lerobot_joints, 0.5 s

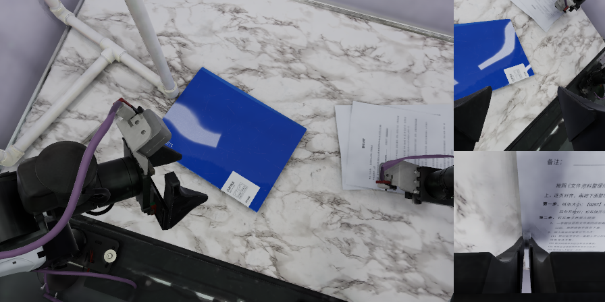R joints -15 113 75 -53 1 -113, 341 -432 15, -3 0 -100, 99 13 -3, 8. L joints -46 49 47 -22 4 -23, 193 74 242, 59 -69 -42, -59 -72 37, 91. Camera 129 -11 748, 23 7 -97, 29 -96 0
{"right_j1.pos": -15.3, "right_j2.pos": 113.3, "right_j3.pos": 74.9, "right_j4.pos": -52.6, "right_j5.pos": 0.6, "right_j6.pos": -113.1, "right_grip.pos": 9, "left_j1.pos": -45.8, "left_j2.pos": 48.6, "left_j3.pos": 46.6, "left_j4.pos": -22.4, "left_j5.pos": 3.7, "left_j6.pos": -22.5, "left_grip.pos": 100}

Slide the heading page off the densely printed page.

{"right_j1.pos": -15.3, "right_j2.pos": 112.2, "right_j3.pos": 75.9, "right_j4.pos": -54.4, "right_j5.pos": 0.5, "right_j6.pos": -112.9, "right_grip.pos": 0, "left_j1.pos": -45.8, "left_j2.pos": 48.6, "left_j3.pos": 46.6, "left_j4.pos": -22.4, "left_j5.pos": 3.7, "left_j6.pos": -22.5, "left_grip.pos": 100}
